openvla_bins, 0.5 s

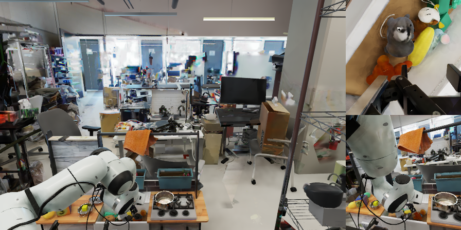R -293 644 1306, -17 72 67, -61 -61 50, 60. Camera 1099, 0 -96 -28

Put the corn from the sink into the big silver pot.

122 138 131 128 129 128 174
